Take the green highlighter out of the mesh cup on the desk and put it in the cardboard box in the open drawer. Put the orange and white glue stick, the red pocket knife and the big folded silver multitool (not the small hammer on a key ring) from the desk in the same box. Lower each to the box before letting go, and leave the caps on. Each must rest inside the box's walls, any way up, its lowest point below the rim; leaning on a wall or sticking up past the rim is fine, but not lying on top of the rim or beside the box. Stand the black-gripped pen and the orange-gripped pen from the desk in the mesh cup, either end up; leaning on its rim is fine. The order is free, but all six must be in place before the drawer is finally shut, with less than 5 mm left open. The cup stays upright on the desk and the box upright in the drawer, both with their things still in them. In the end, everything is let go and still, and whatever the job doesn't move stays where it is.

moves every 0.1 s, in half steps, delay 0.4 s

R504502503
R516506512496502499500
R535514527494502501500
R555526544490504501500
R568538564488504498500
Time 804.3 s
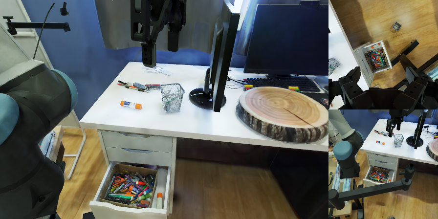C535 R503533333500600502455502411085

R577550589484506496500
R579562616483508494500
R576576641483508492500
R563590664484508488500
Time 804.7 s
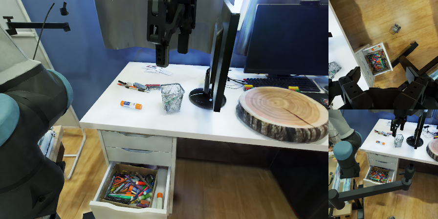C535 R510536338500600498453498412085

R546602684486508484500
R522610697487508480500
R499616700491506479500
R476618694493506479500
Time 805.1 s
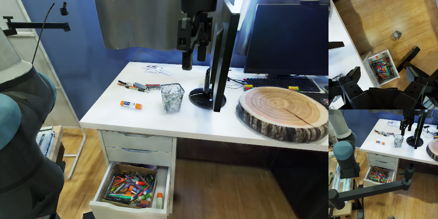C535 R524547359504599488449491414085

R458616678497506479500
R446606656498506482500
R444592628500504484500
R453572595500502488500
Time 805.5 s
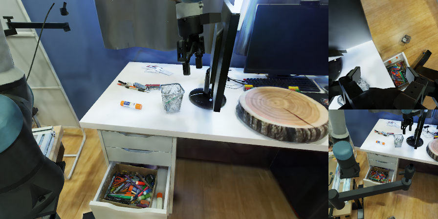C535 R528566394516597480444492417085

R468546556499500492500
R485522524
R495508505
R498504500
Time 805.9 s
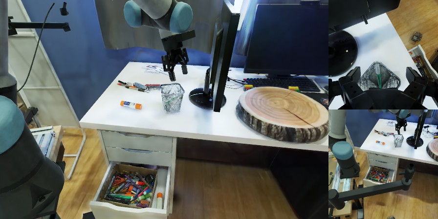C535 R519584422526594479441498419085

R498504500
hold
hold
hold
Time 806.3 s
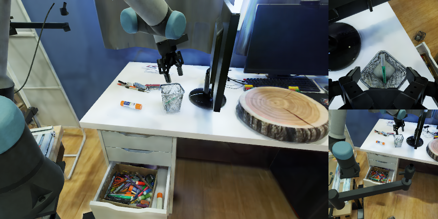C535 R517588427529593479441500419085

hold
R500512498500498500460
R500520498500494500460
R500530498500492500460
R502532498500494500460
R503536496500496500472
R503536496500496500481
R501536496500494502500
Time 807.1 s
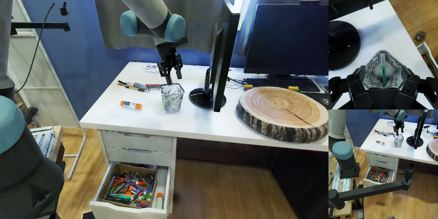C535 R517590427530593479443500418059

R503534496500494502500
R503534494500494500500
R503534494500494500500
R501524496
